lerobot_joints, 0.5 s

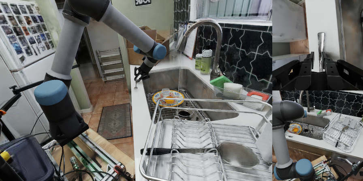R joints -202 -57 99 -104 -61 296, 564 47 276, -22 60 -77, 49 -61 -62, 18. Camera -121 -622 692, 62 63 -47, 66 -74 -13
{"j1.pos": -201.6, "j2.pos": -56.5, "j3.pos": 99.0, "j4.pos": -103.7, "j5.pos": -61.3, "j6.pos": 296.3, "grip.pos": 21}

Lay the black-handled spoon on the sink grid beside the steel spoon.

{"j1.pos": -201.4, "j2.pos": -58.4, "j3.pos": 98.8, "j4.pos": -103.0, "j5.pos": -62.8, "j6.pos": 293.8, "grip.pos": 30}
